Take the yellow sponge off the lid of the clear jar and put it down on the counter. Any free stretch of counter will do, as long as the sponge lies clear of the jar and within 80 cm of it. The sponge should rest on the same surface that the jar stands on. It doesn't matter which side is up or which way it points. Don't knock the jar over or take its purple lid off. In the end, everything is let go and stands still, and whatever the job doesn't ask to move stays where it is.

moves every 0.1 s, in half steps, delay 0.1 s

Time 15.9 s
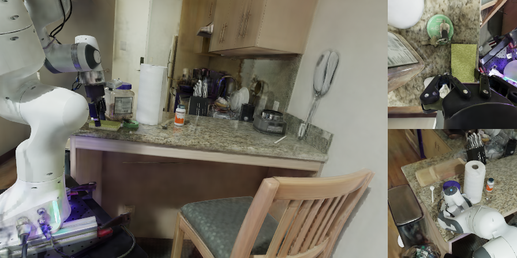C516 R412577490521598501508499400071e399458383

R494464499502500501513
R487438499
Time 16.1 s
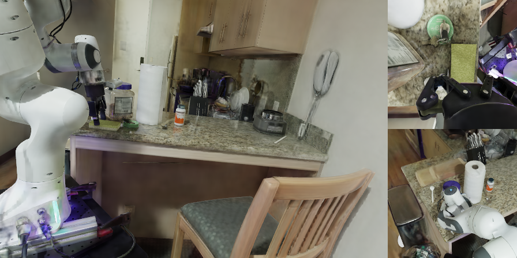C516 R412577490521598501508499400086e399458383

R480406497
R473384498
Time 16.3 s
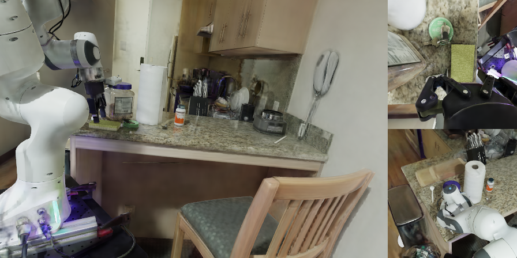C516 R412573490522598500508499400088e398458381

R477412495
R483446497501500505500
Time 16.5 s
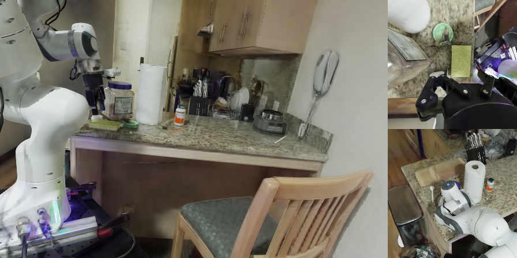C516 R410564490523597501508499400088e398459377

R491482495500500507500
R495500497499500506500
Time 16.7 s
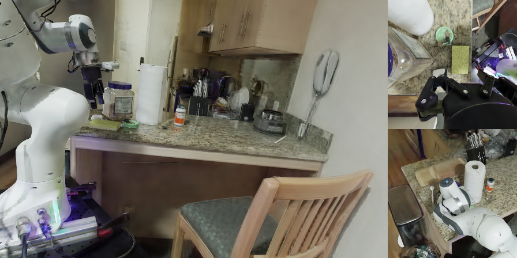C516 R409559490524597502507500400088e398460374

R494506499498498508500
R494506499500498507500
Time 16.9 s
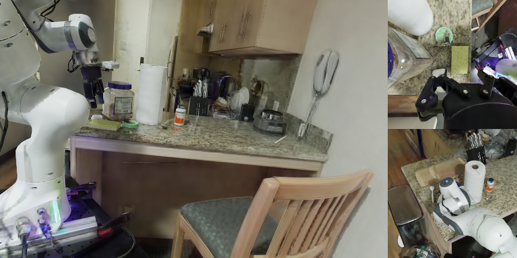C516 R409559490523597502507500400088e398460374

R496504500499498506500
R497504501
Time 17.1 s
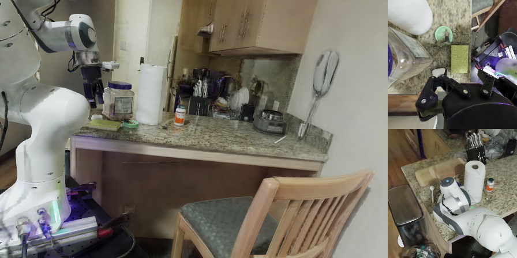C516 R409559490522598501507500400088e398460374

R497504501
R497504501
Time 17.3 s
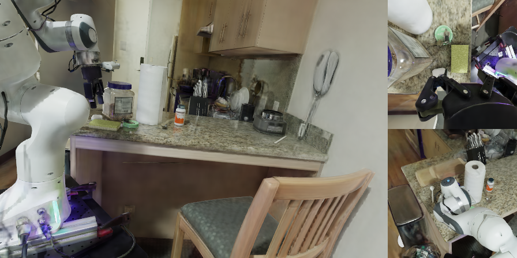C516 R409559490521598501507500400088e398460374

hold
hold
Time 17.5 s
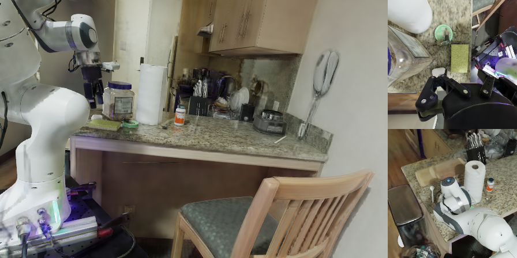C516 R409560490521598501508499400088e398460374

hold
hold
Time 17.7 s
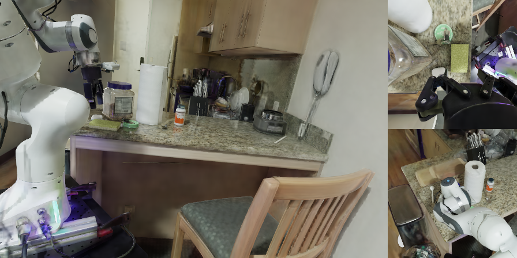C516 R408560490521598501508499400088e398460374

hold
hold
